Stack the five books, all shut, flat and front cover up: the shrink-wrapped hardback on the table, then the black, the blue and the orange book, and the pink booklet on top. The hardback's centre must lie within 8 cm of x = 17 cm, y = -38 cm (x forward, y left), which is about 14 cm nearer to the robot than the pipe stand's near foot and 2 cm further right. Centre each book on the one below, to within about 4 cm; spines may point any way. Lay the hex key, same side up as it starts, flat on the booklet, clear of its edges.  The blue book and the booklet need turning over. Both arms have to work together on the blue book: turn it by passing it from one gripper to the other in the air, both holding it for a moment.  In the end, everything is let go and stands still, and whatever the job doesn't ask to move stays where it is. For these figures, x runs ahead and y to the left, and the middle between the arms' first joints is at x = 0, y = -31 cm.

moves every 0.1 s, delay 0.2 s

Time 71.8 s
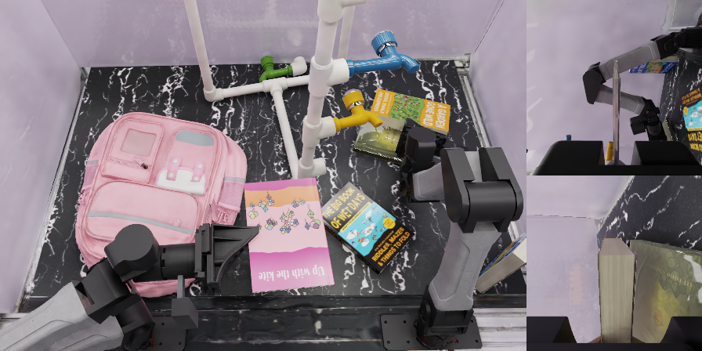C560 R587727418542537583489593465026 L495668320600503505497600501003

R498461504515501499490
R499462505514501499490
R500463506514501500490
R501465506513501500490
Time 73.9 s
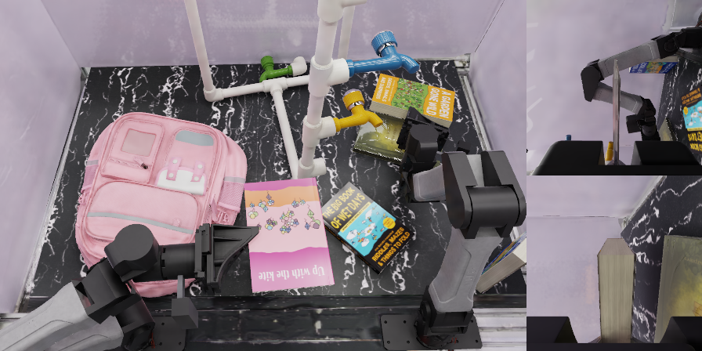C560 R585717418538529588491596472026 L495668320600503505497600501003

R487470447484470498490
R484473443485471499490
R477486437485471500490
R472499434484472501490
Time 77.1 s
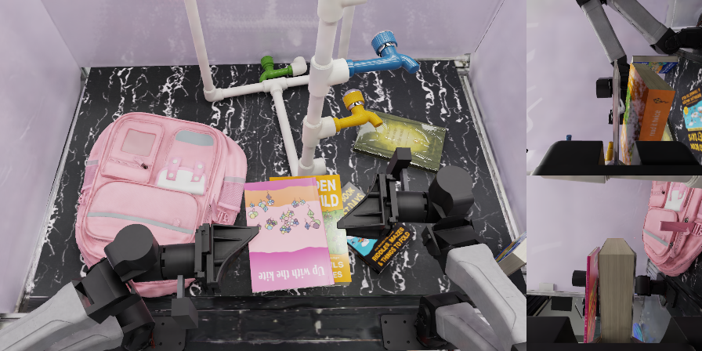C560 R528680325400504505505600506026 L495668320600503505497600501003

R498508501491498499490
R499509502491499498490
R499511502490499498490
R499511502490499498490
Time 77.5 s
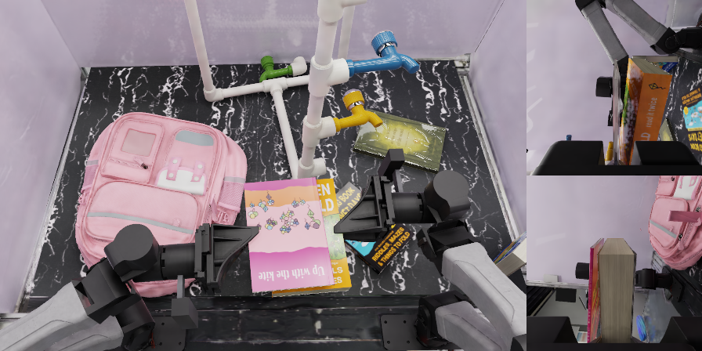C560 R527679324400503502503600507026 L495668320600503505497600501003

R499510501491499498490
R499507500494499498490
R499503500496500499490
R500502500
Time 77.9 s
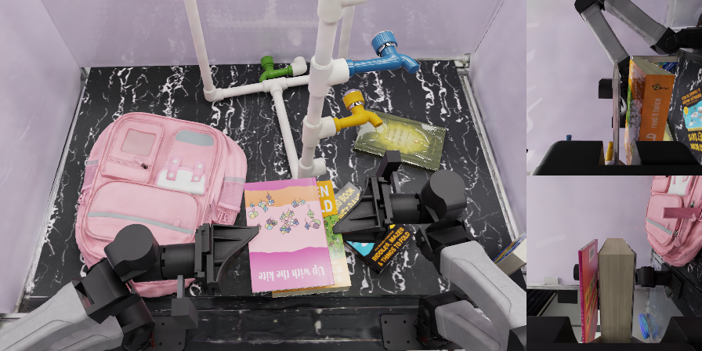C560 R527681324400504501504600500026 L495668320600503505497600501003

hold
hold
L502506503501498501498
L503512505501497501498
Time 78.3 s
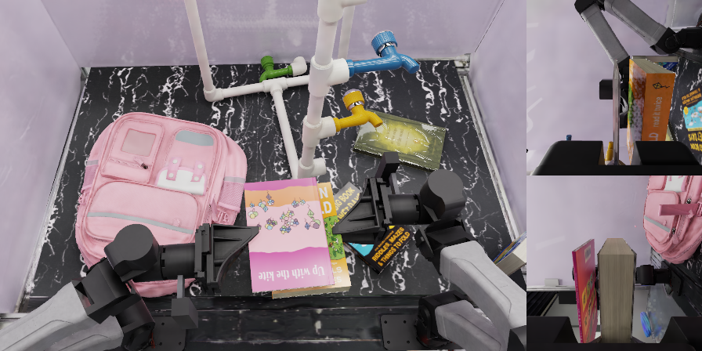C560 R526681324400505500505600498026 L495668320600503505497600501003

L503517505
L502522504
L502521503500499502533
L501515503501499501533
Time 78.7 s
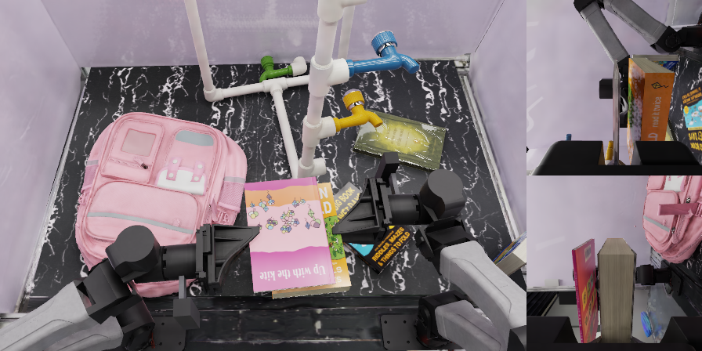C560 R526682324400505500505600498026 L495670320600503507497600501003

L500510501501499499539
L500514500501499499517
L500522499500499501516
L501526499498499502512
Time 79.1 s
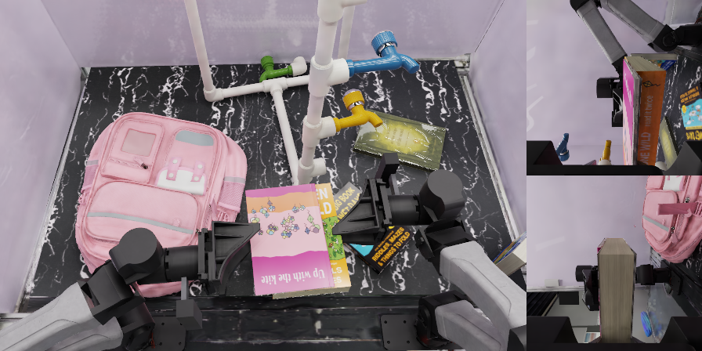C560 R526682324400505500505600497026 L495670320600501507499600502047

L501524500499498501518
L500521501499497500510
L507516503499497499505
L512511505
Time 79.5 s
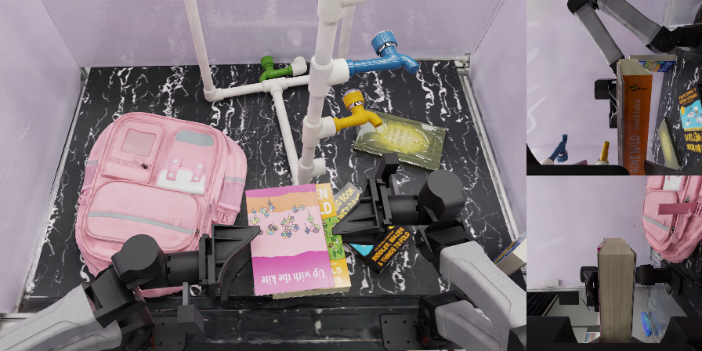C560 R526682324400505500505600497026 L495674319600501507499600503072

L513510506
L512512506499497501500
L509510504499498501500
L509510503
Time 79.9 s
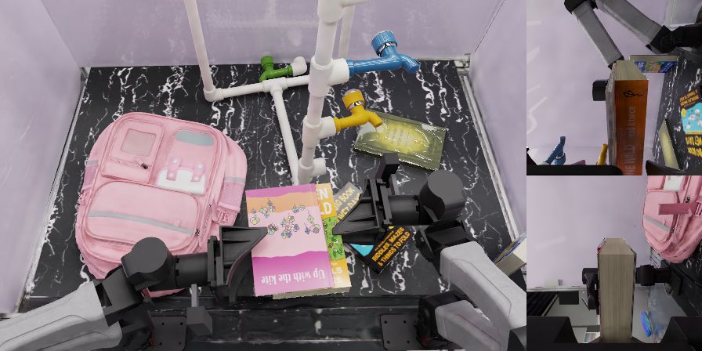C560 R527682324400505500505600497026 L499675320600500507500600502067

L508512503
L508512502499499502500
L505513501498500503460
L502514500498500504460
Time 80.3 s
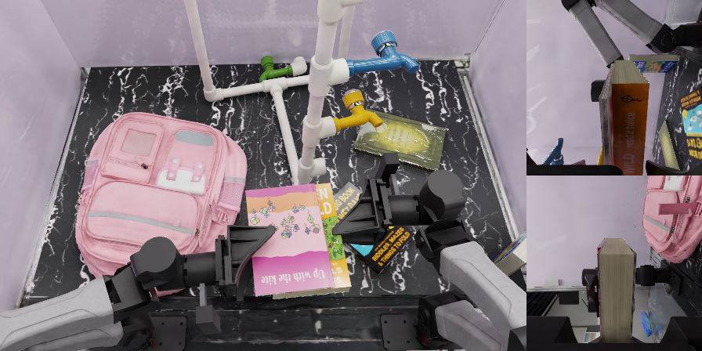C560 R527682324400505500505600497026 L502676320600500507500600502067

L501512500498500504460
L500508500499500502468
L500509500499500502471
L500509500499500502471
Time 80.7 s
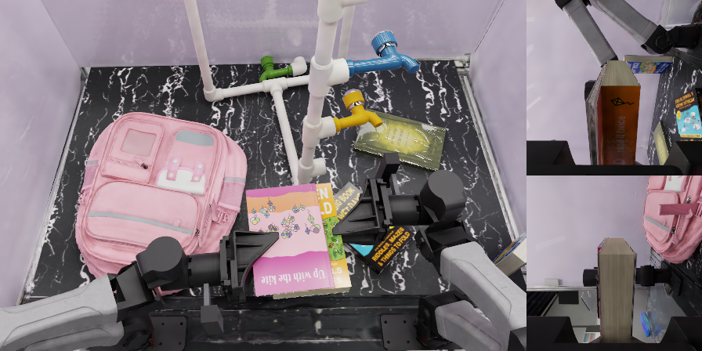C560 R527682324400505501505600498025 L503678320600503507497600501030

L500509500499500502471
L500509500
L500509500
L500509500
L500508500
L500508500
L500507500
L500507500
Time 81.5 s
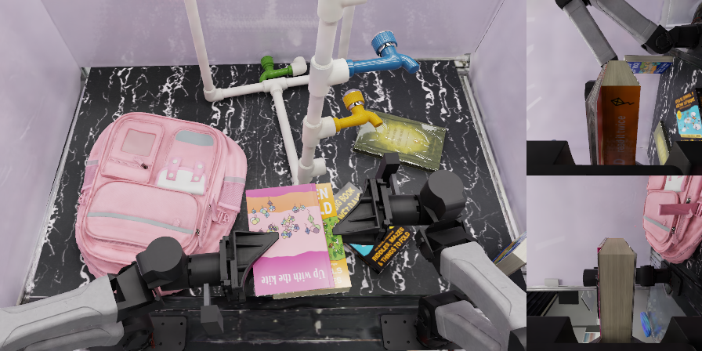C560 R527682323400505500505600498025 L503678320600502507498600501030

L500506500
L500506500
L500505500
L500505500
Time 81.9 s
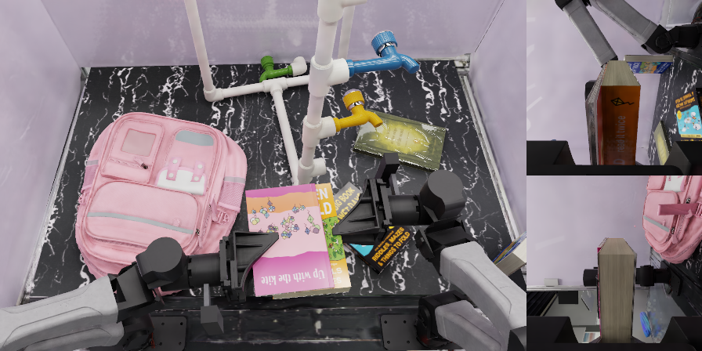C560 R527682324400505500505600498025 L503678320600502507498600501030

L500505500
L500505500
L500505500
L500504500
L500505500
L500504500
L500504500
L500504500
R500501500500500500516 L500504500
R500502500501500500516 L500504500
R500507501499500500538 L500504500
R499513501498500499521
R509515502496508499509 L500496500
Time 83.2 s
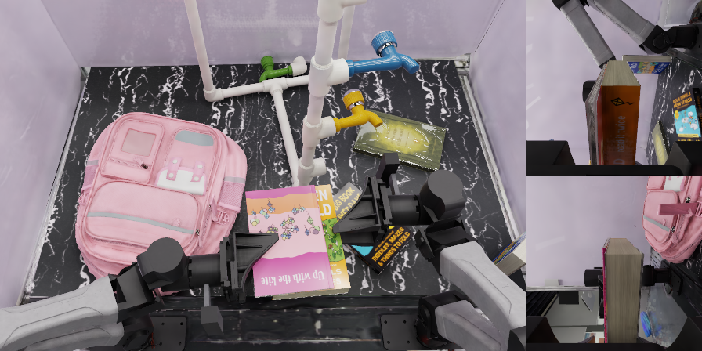C560 R526682324400505500505600497054 L503680320600504507496600500030

R518515502495517498495 L500490500502500497490
R526515503498524498500 L501490500
R528516505500526497500 L501489500502500497490
R524525534497526490500 L500486503502498496490
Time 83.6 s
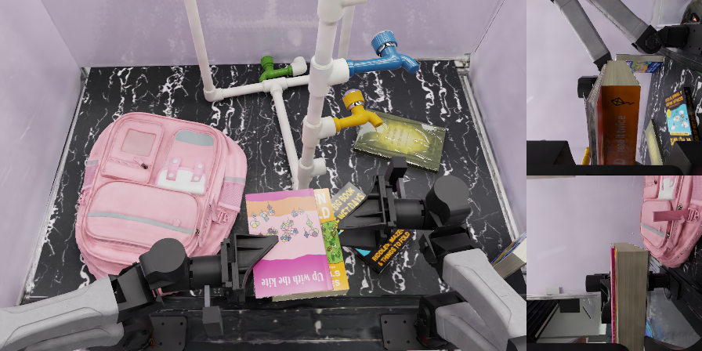C560 R531682324401504514504600498063 L503683320599508507492600498030

R521537562492525483500 L498470505505496490490
R525547578486522476507 L502457513506489485490
R531553578487519471507 L506455520506482485490
R539560565488513467507 L513462520504474487490
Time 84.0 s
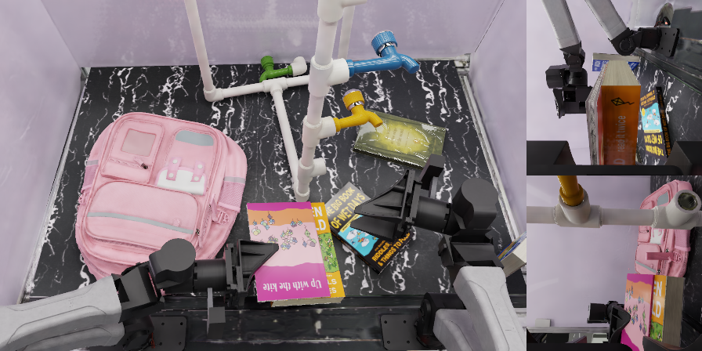C560 R538683340409513539513599495065 L503693321598520509481598492030

R543563553487507465500 L518463520504467488490
R547561551485504464500 L520459515504463486490
R549556550484501464500 L521453512505460483490
R550549551485500464500 L522453511505456479490
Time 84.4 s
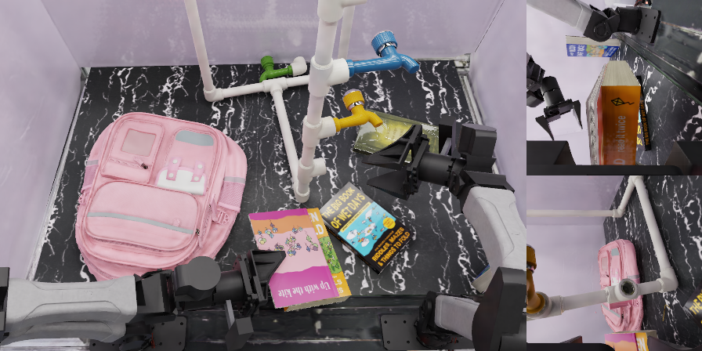C560 R551693367425543550539590481071 L508705320589537526465593488030

R551544552485499465500 L524460508504453478490
R551543552486499465500 L528472502504453476490
R552543551485500465500 L530484495505454475490
R550544548486501465500 L526504491504464475490
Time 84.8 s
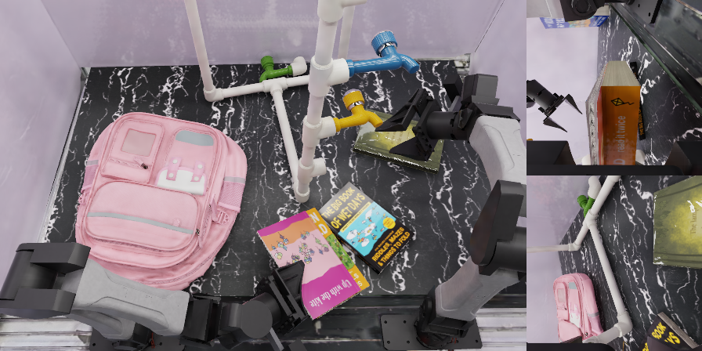C560 R566700393445568549564572472071 L518708317574537556464592487030

R548544546486501465500 L520520489504473476490
R546546539486502466500 L507524496503482481490
R543548535486501466500 L501521501503488486490
R541552526485502466500 L500499504501491485490
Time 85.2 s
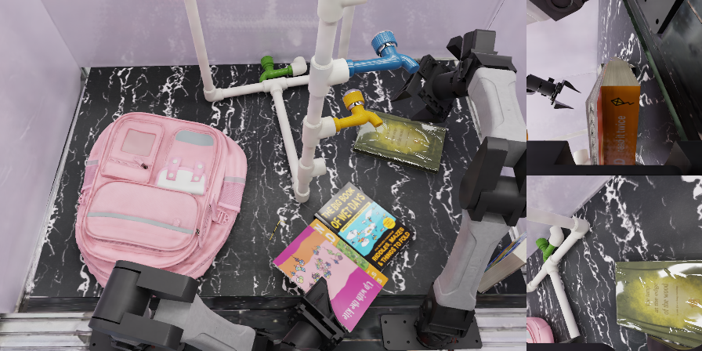C560 R582706418473582551580548465071 L526722313562530573470595487030

R541554521486502465500 L502489503501493487490
R539555514487503466500 L500486503501494490490
R538555510488503467500 L500486503501494491490
R527552496487501474500 L500486503501494491490
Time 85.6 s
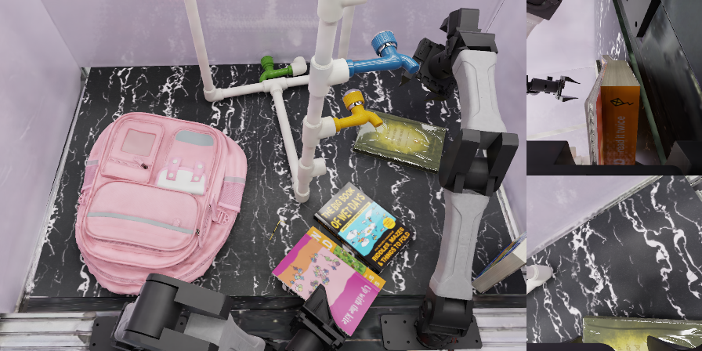C560 R592714435503585552588523458071 L526725313561526575476596486030

R518548486485499480500 L500486503501494491490
R510538480485497487500 L500486503501495491490
R506525484489495491500 L501488502501496492490
R504513489493494494500 L502491501501497494490
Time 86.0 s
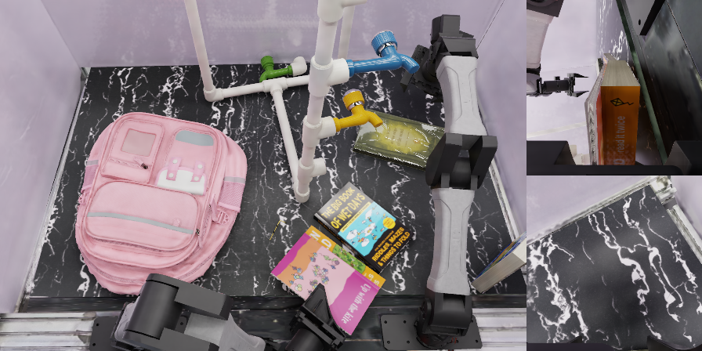C560 R598726437521586546588503453071 L525724313560524576479597486030

R503510490494494495500 L502494501501498497490
R502508488493494496500 L502497500
R501507488493494496500
R501504488494495497500
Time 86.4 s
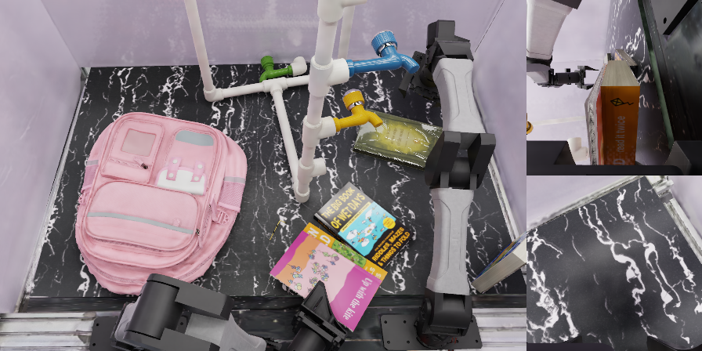C560 R599728437523586545588501453071 L526721313559520578486598486030

R500504490495496498500 L501502500
R499503491496498499500 L501502500
R499499495 L501502500
R499495498
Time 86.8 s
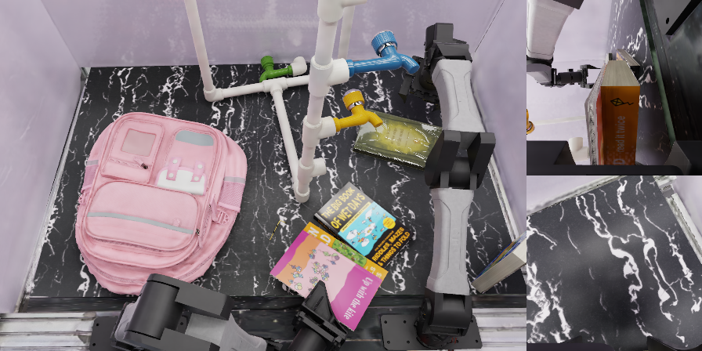C560 R599730435524588541590496457071 L526721313559520579485598487030

R499493500
R500494501
R500498502
R500502502
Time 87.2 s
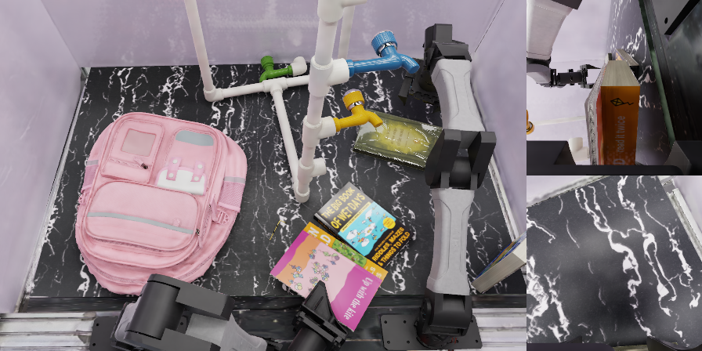C560 R599728434524588541590496457071 L526721313559520579485598487030

R500503501
R500503501
R500503501
R500503501
R500503501
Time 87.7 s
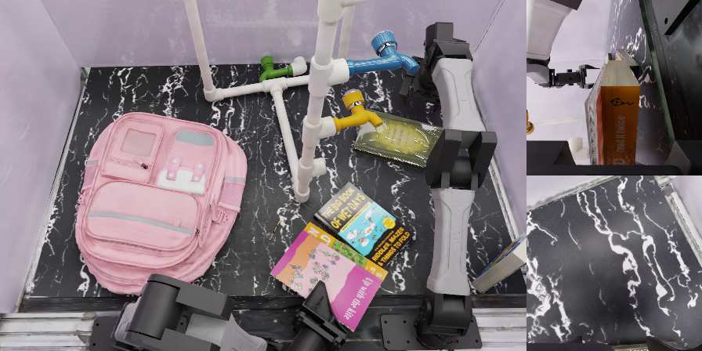C560 R599728434524588542590496457071 L526721313559520578485598487030

R500503501
R500503501
R500503501
R500511505502499500500 L501508501498500499490
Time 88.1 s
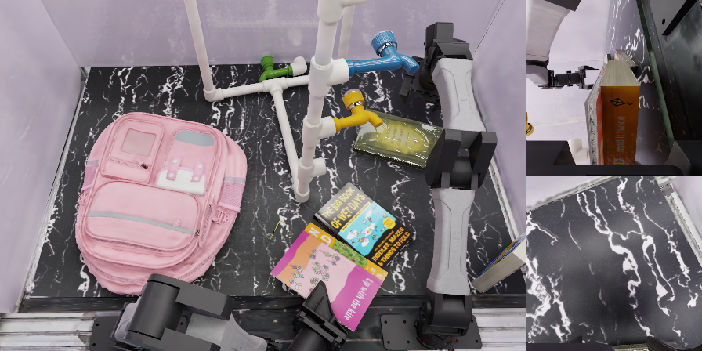C560 R599728434524588542590496457071 L526721313559520578484598487030

R500520509503499500500 L502517502497500498490
R500523505502499500500 L504518504497500498490
R500514504502499500500 L505515505498500498490
R501502508504499500500 L509505508498500496490
R501494512506499499500 L511500510499501496490
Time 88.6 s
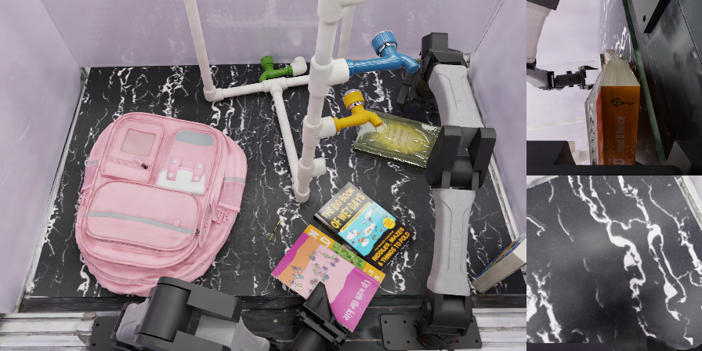C560 R599738433523589539590495457071 L526727315558523578481597486030

R498494502505499499500 L512499513
R495495490503499500500 L512499514
R495498479498499500500 L512499515
R496501475494500500500 L511499515
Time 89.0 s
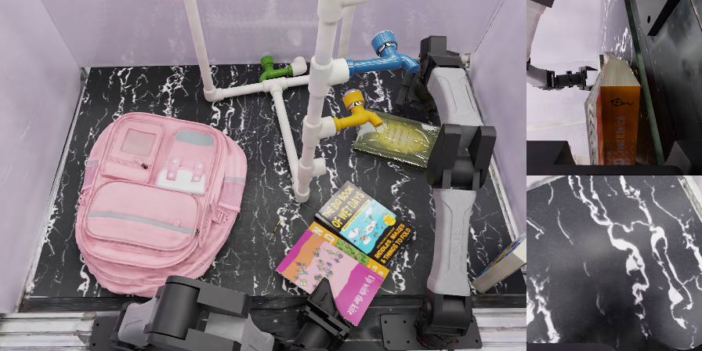C560 R599738433524588542590496457071 L529728318559522578484597485030

R499503473490502501500 L511499515
R501505463486504502500 L511499515
R503505454483507505500 L511500515
R504504447481509507500 L512500515
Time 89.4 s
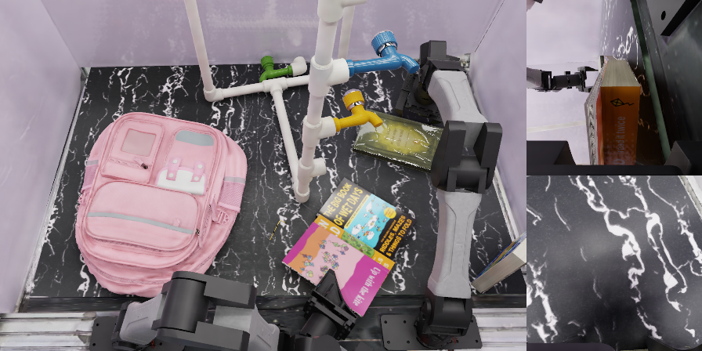C560 R598738430524588540590495456071 L533728323559522578484597485030

R502504444480511508500 L512500515
R503504443480512509500 L512500515499501499490
R502503443480511510500 L508500510
R501502444481511510500 L505501505
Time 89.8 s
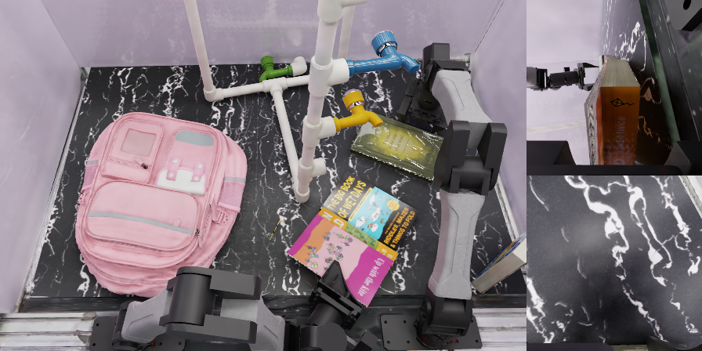C560 R599737421524593529586494449071 L536728328558522579484598485030

R500500452484508509500 L503501501
R498499461486505507500 L502501500
R497498472490502505500 L501501499
R496498479493500504500 L500501497
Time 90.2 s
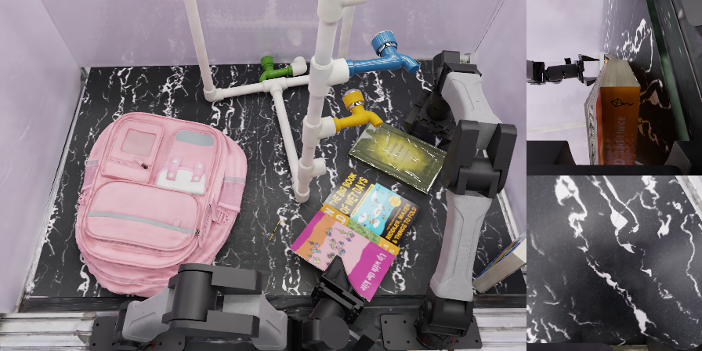C560 R601738411521596517581493441071 L536728329558522579484598484030

R499495490496500503500 L501501497
R501493500499500503500 L500501498
R502485500498500503500 L500501498
R504480500497500503500 L500501498
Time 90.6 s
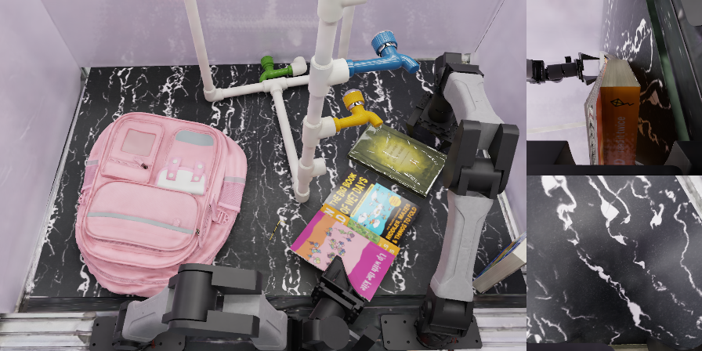C560 R601737410521597515580492441071 L536728329558522579484598484030

R503480498496500504500 L501501497
R501485493494501505500 L500501498
R480490474489501511460 L500501498
R460491457486502516460 L500501498
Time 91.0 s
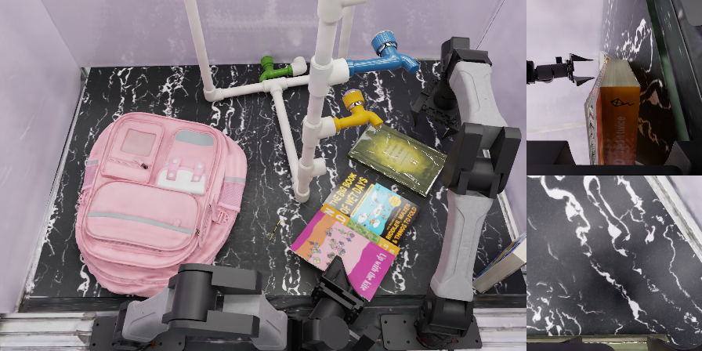C560 R602726414521596520580495440071 L536728329558522579484598484030

R444499445484500520460 L500500498
R436497442487499521464
R435498444491498520486
R440502445494498519500
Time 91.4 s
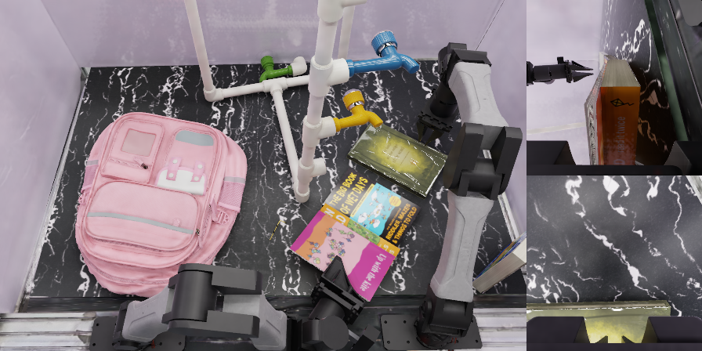C560 R591728399507600503580496440000 L536728329558522578484597484030

R456505453495499515500
R469506462496500511500
R482501483500501507500
R490498496502501505500
